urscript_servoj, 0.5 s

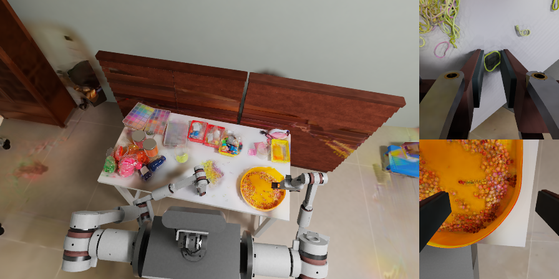R joints 123 -68 -83 -117 28 137 8, 393 -410 137, 23 1 -97, -3 -100 -2, 78. L joints -111 -102 155 -98 -16 116 -17, 377 26 15, 1 -1 -100, -82 -57 0, 16. Camera -104 -37 1333, 54 3 -84, 9 -100 3
servoj([2.1500, -1.1890, -1.4432, -2.0422, 0.4861, 2.3950, 0.1442]) # right
rq_move(0) # right
servoj([-1.9405, -1.7831, 2.6988, -1.7110, -0.2712, 2.0300, -0.2908]) # left
rq_move(202) # left

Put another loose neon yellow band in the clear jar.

servoj([-2.0914, -1.7728, 2.5492, -1.7136, -0.3807, 2.1247, -0.2093]) # left
rq_move(255) # left
